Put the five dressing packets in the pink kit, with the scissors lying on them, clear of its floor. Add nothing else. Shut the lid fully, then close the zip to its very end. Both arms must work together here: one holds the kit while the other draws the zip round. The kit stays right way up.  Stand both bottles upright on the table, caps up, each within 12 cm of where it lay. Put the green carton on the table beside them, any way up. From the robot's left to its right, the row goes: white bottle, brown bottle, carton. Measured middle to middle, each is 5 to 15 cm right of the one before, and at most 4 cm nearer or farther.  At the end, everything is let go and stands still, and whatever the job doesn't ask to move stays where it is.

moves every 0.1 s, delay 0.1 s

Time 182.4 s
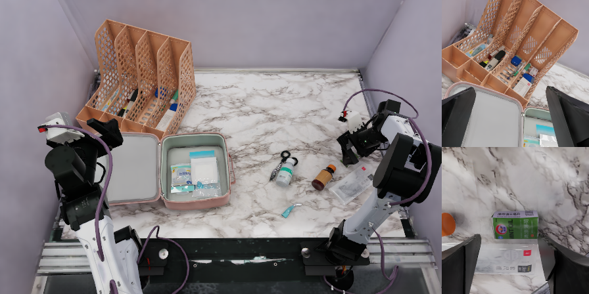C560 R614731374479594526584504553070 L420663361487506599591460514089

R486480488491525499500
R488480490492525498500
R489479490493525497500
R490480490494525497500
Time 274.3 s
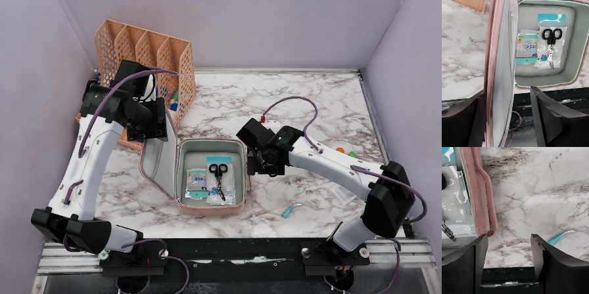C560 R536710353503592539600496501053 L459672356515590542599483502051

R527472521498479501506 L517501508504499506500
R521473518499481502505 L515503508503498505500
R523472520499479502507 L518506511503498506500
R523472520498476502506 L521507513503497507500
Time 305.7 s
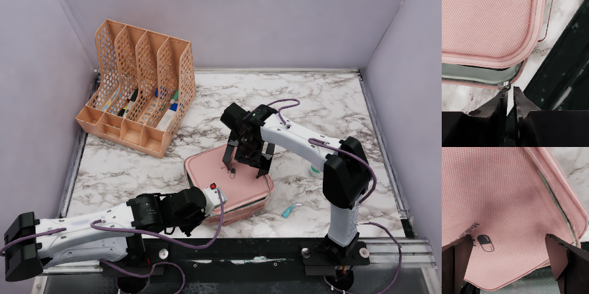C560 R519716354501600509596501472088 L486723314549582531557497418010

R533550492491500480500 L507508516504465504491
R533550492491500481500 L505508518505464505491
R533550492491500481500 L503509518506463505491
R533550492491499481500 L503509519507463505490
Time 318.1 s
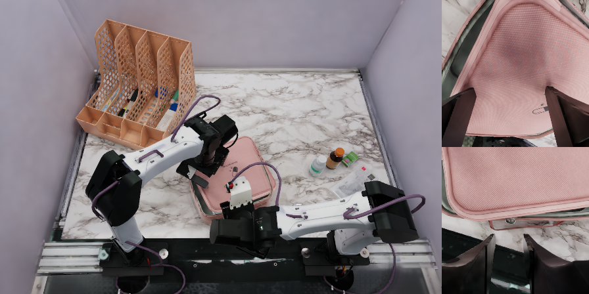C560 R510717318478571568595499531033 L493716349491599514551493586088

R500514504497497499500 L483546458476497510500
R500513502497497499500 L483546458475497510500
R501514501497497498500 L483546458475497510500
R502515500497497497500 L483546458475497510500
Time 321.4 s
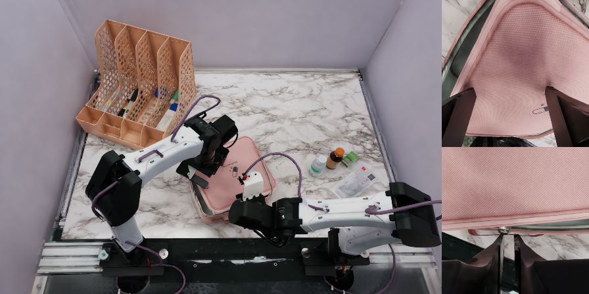C560 R519721323470574561593508536011 L493716349491599514551493586088

R540492521507505496490 L483546458476497510500
R538493521507503495490 L483546458476497510500
R535493521507502495491 L483546458476497510500
R533494521507501495491 L483546458475497510500
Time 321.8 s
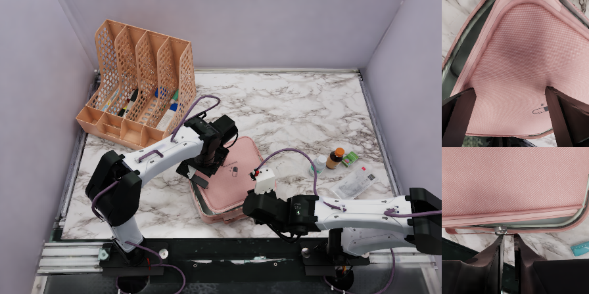C560 R527721326469574560592508537011 L493716349491599514551493586088

R531494520507501496491 L483546458475497510500
R530494520507501496491 L483546458475497510500
R528494519507499496491 L484546458476497510500
R525495518507497496491 L484546458476497510500
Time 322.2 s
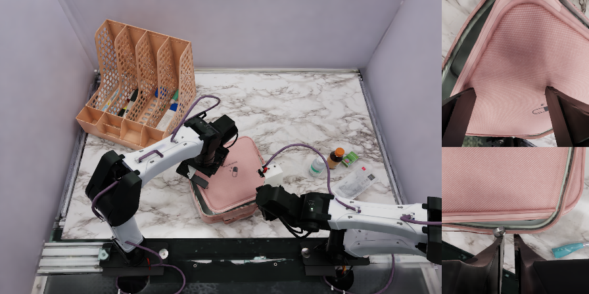C560 R533721329467573559590507542011 L493716349491599514551493586088

R521495517507495496491 L484546458476497510500
R518496516506493496491 L484546458476497510500
R515497515506491497491 L484546458476497510500
R512497515505490497491 L483546458476497510500
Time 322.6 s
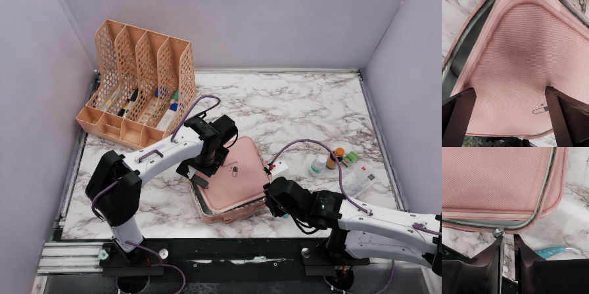C560 R538721331463573557586504550011 L493716349491599514551493586088

R510498513505488497491 L483546458476497510500
R508499511504487497491 L483546458476497510500
R506499510504486498491 L483546458475497510500
R504500508504485498491 L483546458475497510500
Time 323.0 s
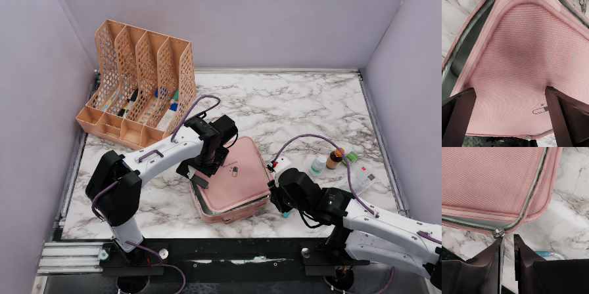C560 R541721334459573554581503558011 L493716349491599514551493586088

R503501506503483498491 L484546458476497510500
R502502504502482498491 L484545458476497509500
R501503502501481498491 L484546458476497509500
R501504500500480498491 L484546458476497510500
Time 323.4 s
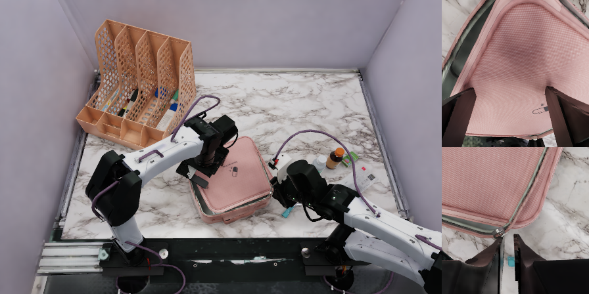C560 R542721337452572549572501569011 L493716349491599514550493586088

R501505500500480497491 L483547458475497510500
R501505498499479497491 L483547457475497510500
R500505496498477497491 L483545458475497510500
R501505494497476497491 L483546458475497510500
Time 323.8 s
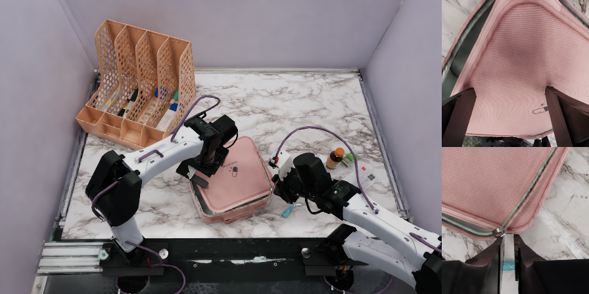C560 R543721340444571544561500579011 L493716349491599514550493586088

R502505493496476497491 L484545458476497510500
R503506491496476496491 L484546458476497509500
R503507489495475496491 L484545458476497509500
R504509487494475495491 L484546458476497510500
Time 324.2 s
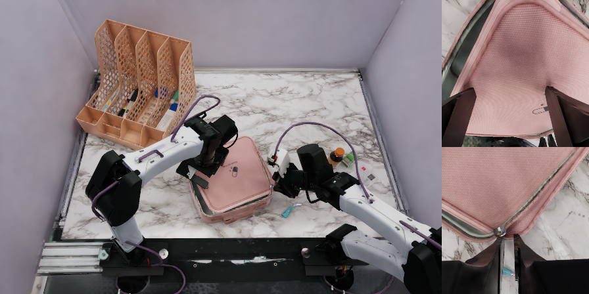C560 R542721343437570533545498589011 L493716349491599514550493586088

R504510485493474496491 L483546458475497510500
R504510484493474496491 L483547458475497510500
R504510483492475496491 L484546458476497510500
R504510482492475495491 L484545458476497510500
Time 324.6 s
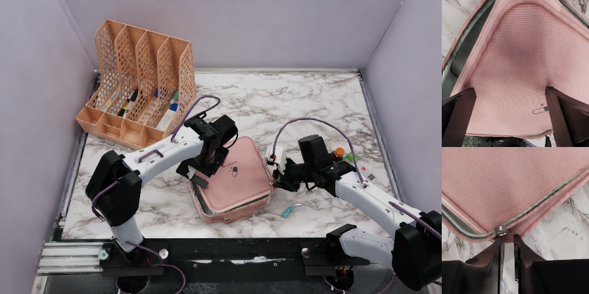C560 R542721345432570522528497596010 L493716349491599514550493586088

R504510482492476495491 L484545458476497510500
R504510481492477495491 L484545458476497510500
R505510480491478496491 L484545458476497509500
R505510479491478496491 L484545458476497509500
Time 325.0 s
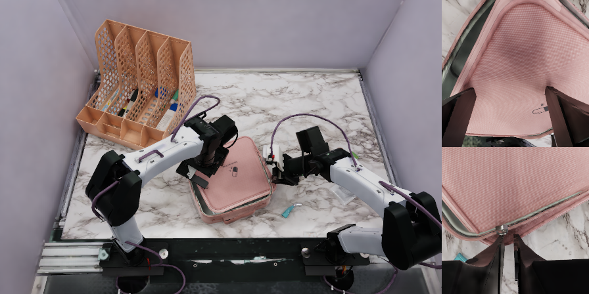C560 R541721348430570509507495600010 L493716349491599514550493586088

R504510479490479496491 L484546458476497510500
R504509479490480495491 L483547458475497510500
R504509480490482495491 L483547458475498510500
R504509480489484495491 L484545458476498510500
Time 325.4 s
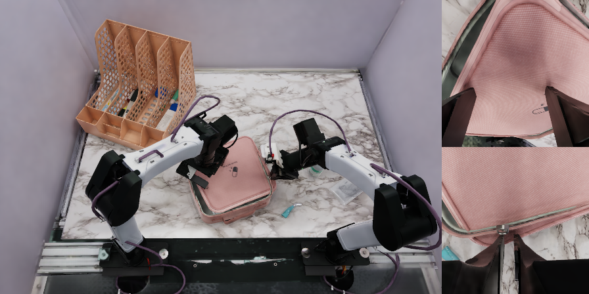C560 R540721351429571499491493599011 L493716349490599514550493586088

R504510483489486495491 L484545458476497510500
R503510485489487495491 L484545458476497510500
R502510487488488495491 L484545458476497509500
R501511490488490495491 L484545458476498509500
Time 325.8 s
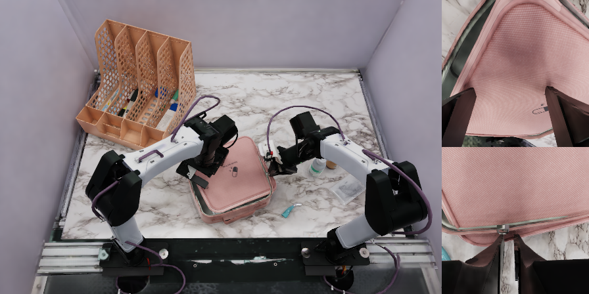C560 R539721354430571491480493598011 L493716349490599514550493586088

R500511494488491495491 L484545458476498510500
R499511497489493495491 L483547458475497510500
R498511501489495495491 L483547458475497510500
R497511504490496495491 L484545458476498510500
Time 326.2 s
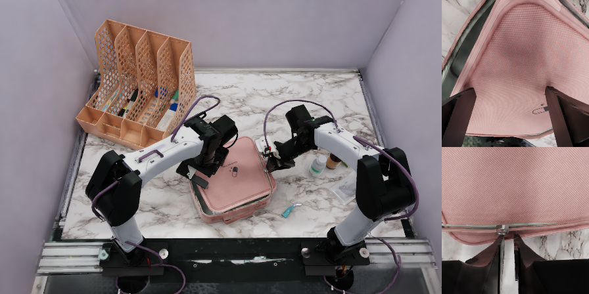C560 R538721357432571484473495596011 L493716349490599514550493586088

R496511507491497495491 L484545458476498509500
R495511510492497495491 L484545458476497509500
R494512511493498496491 L484545458476497510500
R494512513494498496491 L483547458475498510500
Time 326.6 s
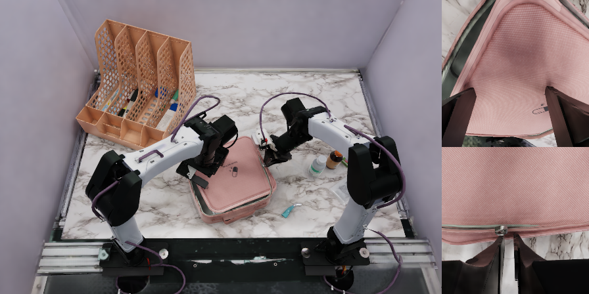C560 R536721363433571480470499595010 L493716349490599514550493586088

R493513514494498496491 L483547458475498510500
R492513517495496496491 L484545458476497510500
R491513517496495496491 L484545458476497510500
R491513515496494497491 L484545458476497510500
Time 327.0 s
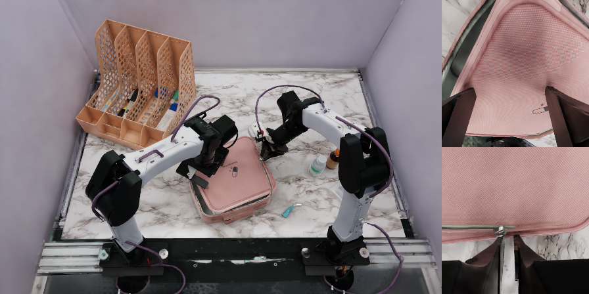C560 R534721369433571478468500595011 L493716349490599514550493586088

R492513512496494496491 L484545458476498509500
R493513512496494496491 L484545458476498509500
R494513510496492495491 L484545458476498510500
R494514508497491495491 L483546458475498510500
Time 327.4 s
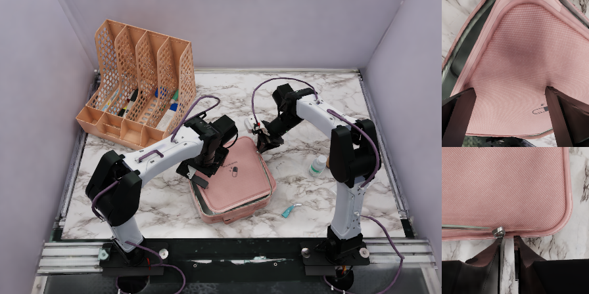C560 R531721375433570475464499593011 L493716349490599514550493586088

R495515505497489495491 L483546458475497510500
R496516502497487495491 L484545458476497510500
R496517501497484495491 L484545458476498509500
R496518499497481495491 L484545458476498509500
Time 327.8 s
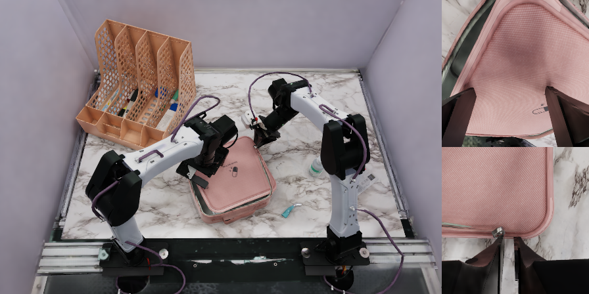C560 R529721380435569469456498590011 L493716349490599514550493586088

R496514498499480495491 L484545458476497510500
R496509497500479495491 L483547458475498510500
R498504496502483495491 L483547458475498510500
R500499497504488496491 L484545458476497510500
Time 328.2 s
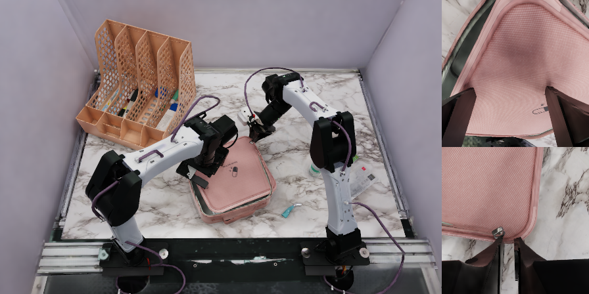C560 R525721383437568463446495584011 L493716349491599514550493586088

R504499495503492495491 L484545458476497510500
R505500495502494495491 L484545458476497510500
R505500495501495494491 L484545458476498509500
R505500495501495494491 L484545458476498509500
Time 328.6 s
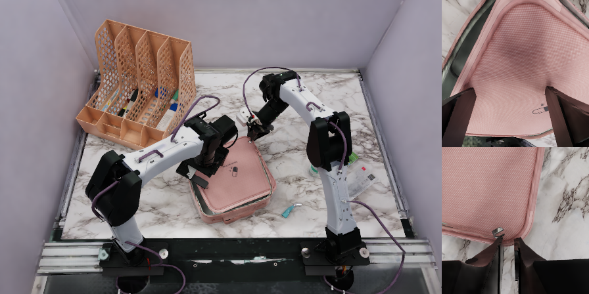C560 R525721384438569462442493581011 L493716349491599514550493586088

R505500495501495494491 L484545458476498510500
R505500495501496494491 L483547458475498510500
R505500495500497495491 L483547458475498510500
R504500495499498496491 L484545458476497510500
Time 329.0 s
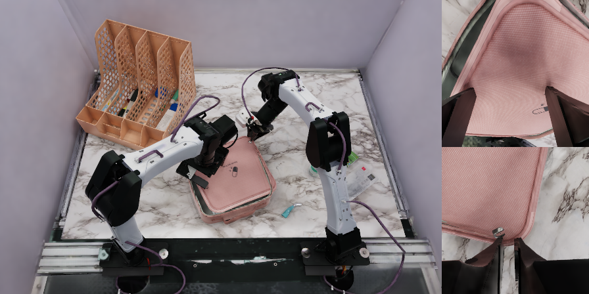C560 R525721384441571461439492579011 L493716349491599514550493586088

R503500495498499497491 L484545458476497510500
R502500495497500498491 L484545458476497510500
R501500495497501499491 L484546458476497510500
R500500496497501500491 L484545458476498509500
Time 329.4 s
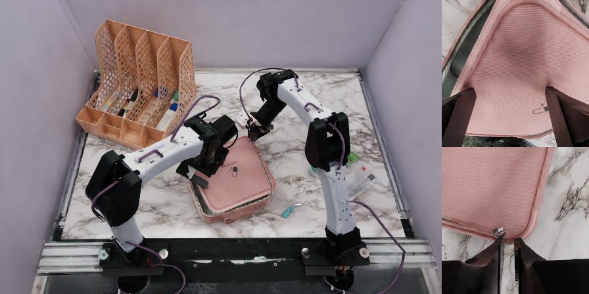C560 R526721383445573461437493577011 L493716349491599514550493586088

R500500496497501500491 L484546458476498510500
R500500496497501500491 L484546458476498510500
R500500497497501500491 L483546458475497510500
R500500497 L483546458475497510500
R500500497 L484545458476498510500
R499500497 L484545458476498510500
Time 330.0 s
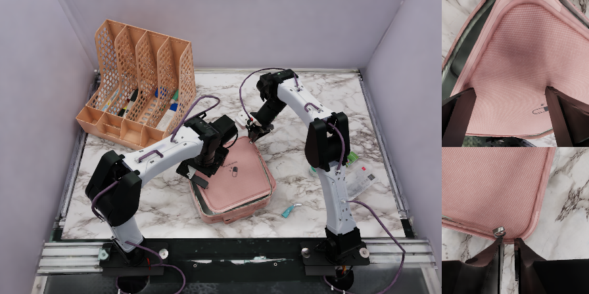C560 R526721383445573461437494577011 L493716349491599514550493586088

R499500497 L484545458476497509500
R499500497 L484545458476497510500
R499500497 L484546458476498510500
R499500497 L484546458475498510500
R499500497 L484545458476497510500
R499500498 L484545458476497510500
R499500498 L484546458476498510500
R497500499500500502514 L484546458476498510500
R494499501502500503500 L484545458476497510500
R492502503502500504500 L484545458476497510500
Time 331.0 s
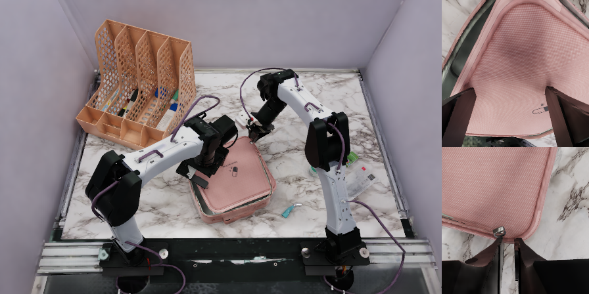C560 R527722382446573458437497578022 L493716349491599514550493586088

R489502508504500505493 L484545458476498510500
R486501512506500505491 L484545458476498509500
R485500513506500505493 L484546458476497510500
R484498516507500505500 L484546458476497510500
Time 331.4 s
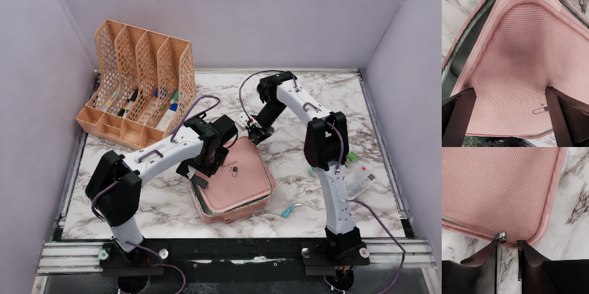C560 R527724381446572456437500578015 L493716349491599514550493586088

R482496518508500505500 L484547458475498510500
R482490519509500506500 L484546458476498510500
R482484519510500506500 L484545458476498510500
R483483518510500507500 L484545458476498510500
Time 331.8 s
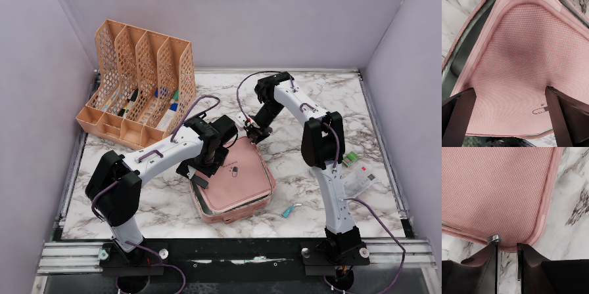C560 R525726382446572456438501578015 L493716349491599514550493586088

R485484516510499507500 L484546458475497510500
R486486515510499507500 L484546458476498510500
R486488514509499507500 L484546458476498509500
R486488514509499507500 L484546459476498509500
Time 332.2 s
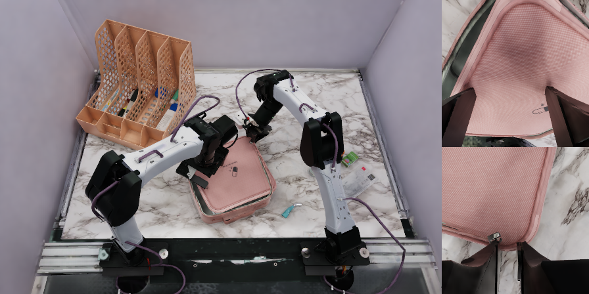C560 R525725383446572456438501578015 L493716349490599514550493586088

R487488514509499507500 L484546458476497510500
R487489514509499506500 L483546457475498510500
R489491512508500506500 L483546457475498510500
R491493510507500505500 L484546458475498510500
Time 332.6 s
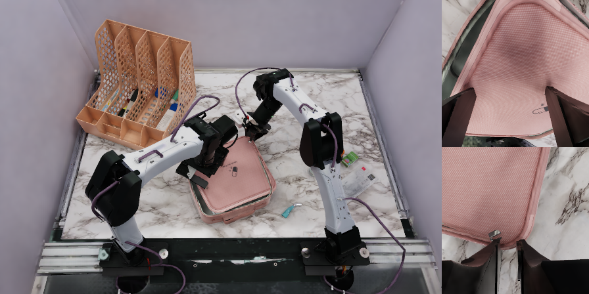C560 R523723385445572459438497578015 L493716349490599514550493586088

R493495508506500504500 L484546458475498510500
R497495505504500502500 L484546458476498510500
R499495504503500502500 L484546458476498509500
R499495503503500501500 L484546458476498509500
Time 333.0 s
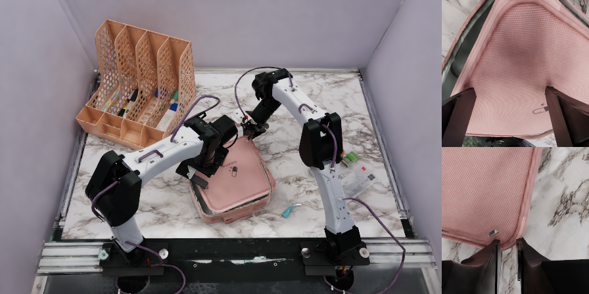C560 R522723385443572460437495578015 L493716349490599514550493586088

R500495503503500501500 L484546458475498510500
R500496503 L484547458475498510500
R500496503 L484546458475498510500
R500496502 L484546458475498509500
R501497502 L484546458475498509500
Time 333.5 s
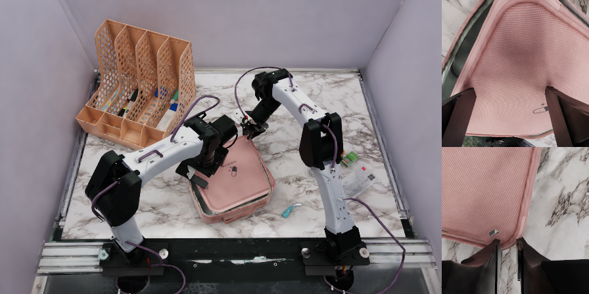C560 R521723386443572461437493578015 L493716349490599513550493586088

R502497501 L485546458476498509500
R503497501 L485545458476498509500
R502499500 L485546458476498509500
R502500499 L485546458475498509500
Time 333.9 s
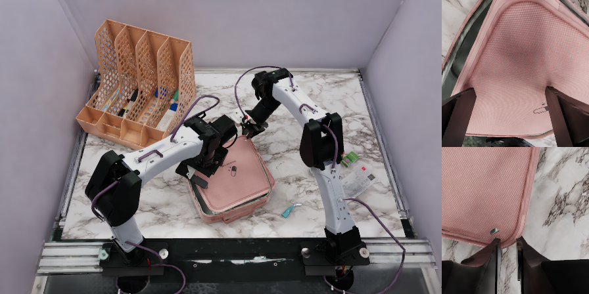C560 R521722386442572462437491577015 L492716349490599513550493586088

R502500498 L485546458475498509500
R502500498 L485546458476498509500
R501501498 L485546458476498509500
R500503499 L485546458476498509500
R499505500498500499500 L485546458475498509500
R498503502 L485546458475498509500
R498500504499500500500 L485546458475498509500
R498501505 L485546458476498509500
R498506503 L486546458476498509500
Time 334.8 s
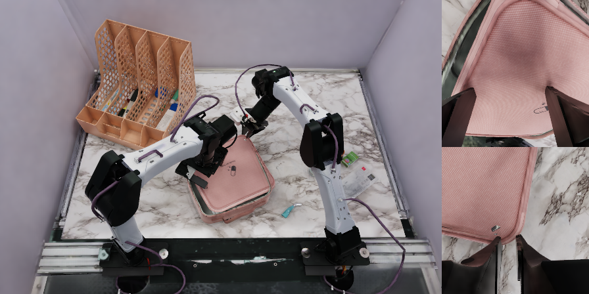C560 R521720387442572463437489577015 L492716349490599513550494587088

R499511500497500499500 L486546458476498509500
R499511500497500499500 L486546458476498509500
R500511500497500498500 L486546458476498509500
R500511500497500498500 L486546458476498509500
R500511500497500499500 L486546458476498509500
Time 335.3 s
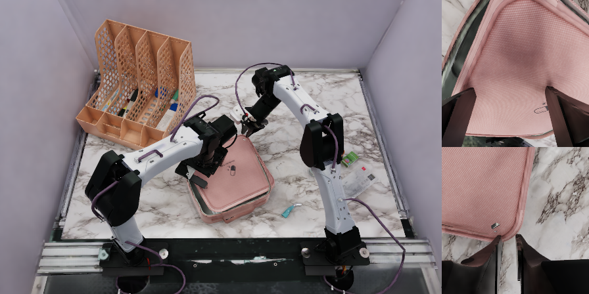C560 R520719388442573464437488577015 L492716349489599513550494587088

R500512500497500498500 L487546458476498509500
R500512499497500499500 L487545458476498509500
R500511499 L487545458476498509500
R501510499 L487545458476498509500
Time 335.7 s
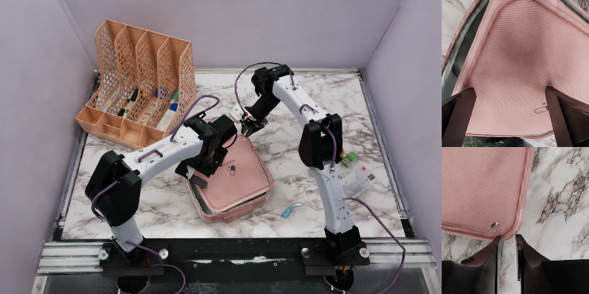C560 R520720388442572463437490577015 L492716349489599513550494587088

R501505499 L487545458476498509500
R501500497 L487545458476498508500
R501497497 L487546458476498509500
R501497497 L487545458476498508500
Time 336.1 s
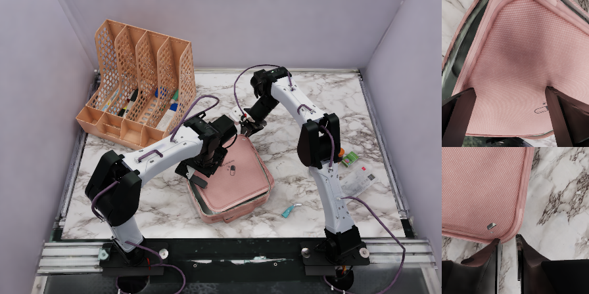C560 R520722388442572462437490577015 L492716349489599513550494587088

R502497497 L487546458476498509500
R502497497 L487545458476498509500
R501498497 L487546458476498509500
R501497497 L487545458476498508500
R501497497 L487545458476498508500
R502498497 L487545458476498508500
R501498497 L487546458475498509500
R501498497 L487546458475498509500
R500496499 L487546458476498509500
R501496500 L486546457476498509500
R500496500 L486546457475498509500
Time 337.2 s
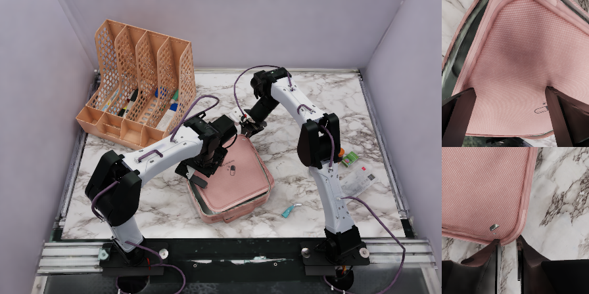C560 R520723388442572461437492577015 L492716349489599513550494587088

R500496500 L487545458476498508500
R499496500 L487545458476498508500
R500496501 L487545458476498508500
R500490501 L495534462478499503500
R501485501 L503522465481499498500
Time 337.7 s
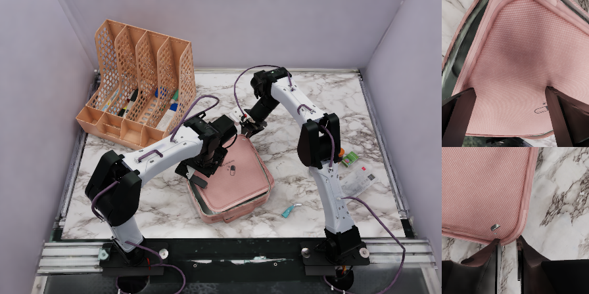C560 R520722387442572461437492577015 L492716349489599513550494587088

R500483502 L507517467482499495500
R500466503508501498500 L512509469482499493500
R500453502512501495500 L519498471483500489500
R513444495513502494500 L520486472484500487500
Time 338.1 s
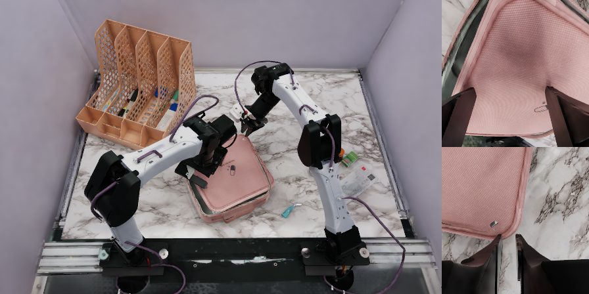C560 R520715388442573464437488577015 L492716349490599514550493587088

R523437492515503494500 L522475472485500486500
R538443481511505494512 L513465470486500485500
R547454474507506494512 L502459466487501485500
R549475473504509493540 L490464461487504486500
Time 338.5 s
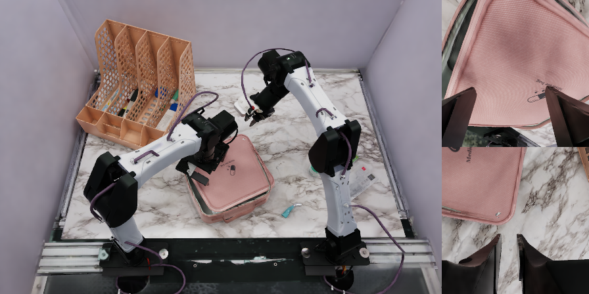C560 R525693382440577477438474574027 L493709350493598516549489587088

R546489477502511492532 L485470459487507488500
R535500483502510492523 L489481460486509489500
R529515490499511491532 L492492459485513491500
R528529494495512489531 L493500458484517493500
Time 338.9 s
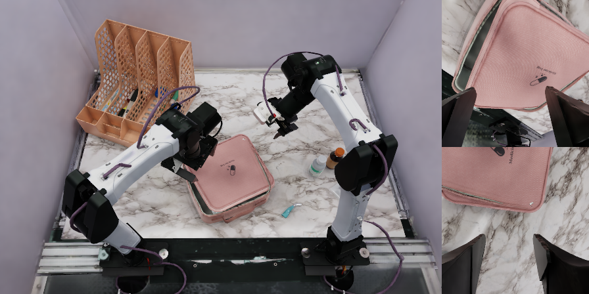C560 R536687370442579480442477578066 L485698348498597522551482584088

R526534499493512489522 L496503460484517493500
R519527507495509491500 L496501460486520492500
R512517513500507493500 L496499461488523492500
R508510514502505495500 L495498460489526492500
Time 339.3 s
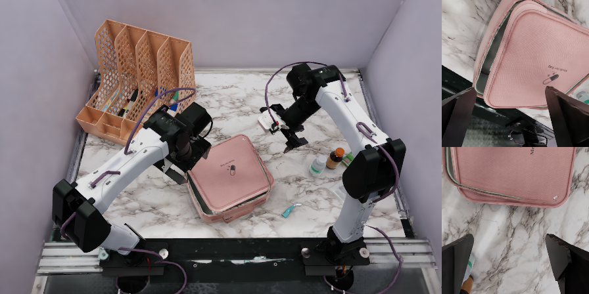C560 R541693367445580478446486583089 L479697345498597524563482576088

R507510513502504495500 L495497462490528491500
R507509512502504495500 L496498462490529491500
R507509512501504495500 L497499463490528491500
R506508511501503496500 L505501465488523490500
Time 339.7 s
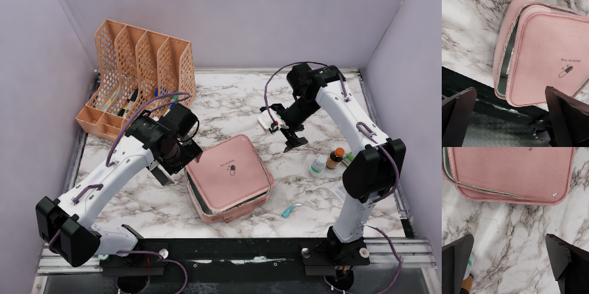C560 R541693368446581480447486584089 L472694343501596529575480563088

R505507508500502497500 L508503466487522490500
R502506506 L509504467487521490500
R500506503 L510505467486520490500
R499505502 L511504467486518489500
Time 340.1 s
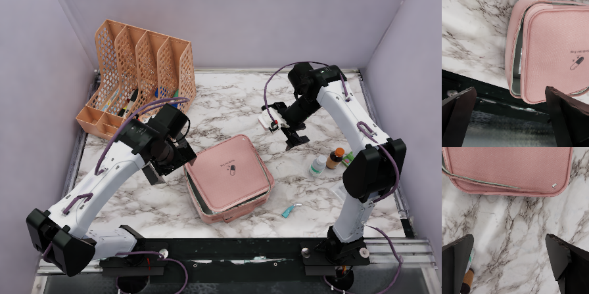C560 R543694370448583482449486585089 L468692341503595532585481549088

R498503501 L512505468486518489500
L512507469485519489500
L512509470484520489500
R499498500 L514509470484519489500
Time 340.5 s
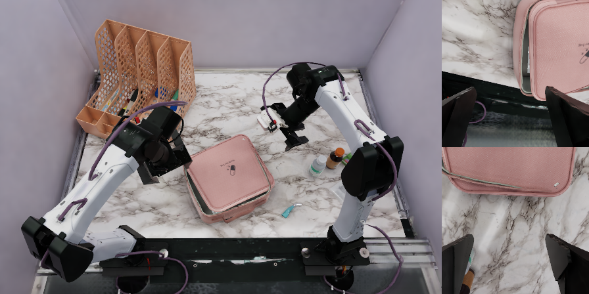C560 R543696370448583481449487585089 L465691340505595532590482541088

R499498500 L517508471484515488500
R499498500 L520507471485512487500
R499498500 L521506473485509487500
R499498500 L522506473485508487500
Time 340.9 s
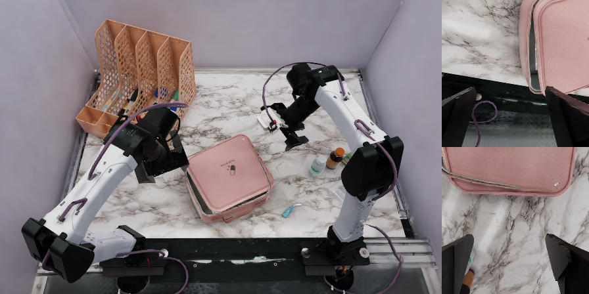C560 R543695370448583481449487585089 L464692340505595531593484533088

R499498500 L522506474485507487500
L523506474485506487500
L522505476486506487500
L522503479488505487500
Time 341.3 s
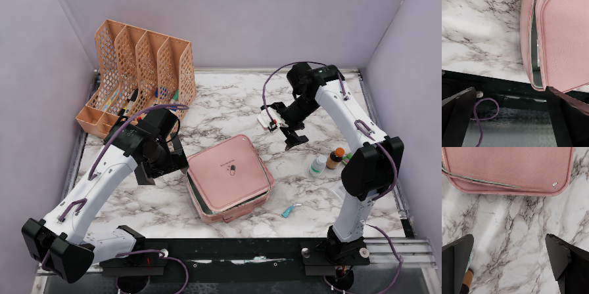C560 R543695370448583482449487585089 L464693337507596526593485532088

L521501484490505488500
L519499487492504489500
L516498491494503490500
L513498493495502492500
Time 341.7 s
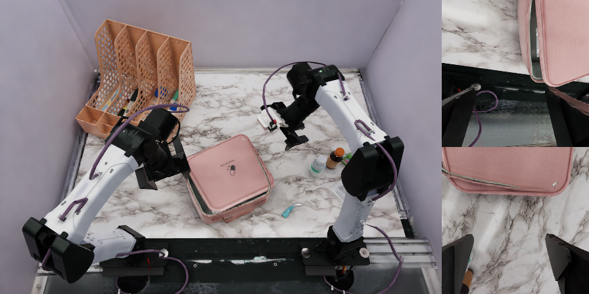C560 R543695370448583482449487585089 L466693334512597521593482531088

L510498495497502494500
L508499497498502496500
L504499499
hold
